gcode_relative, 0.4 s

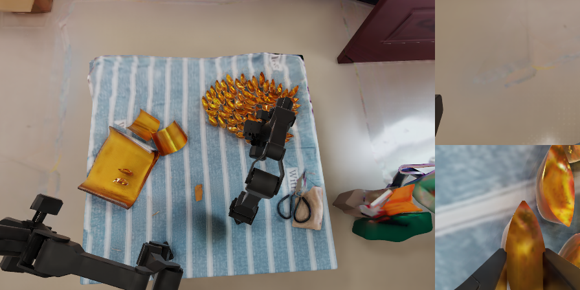R 227 -327 55, 19 30 -94, 79 -61 -4, 17. L 233 398 301, 55 53 -64, 69 -72 -1, 86. Camera 13 -69 1062, 24 -12 -96, -44 -90 0

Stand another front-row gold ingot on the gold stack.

T1 G91 G1 X-2.0 Y6.8 Z19.0 A0.0 B0.0 C0.0 S17.9
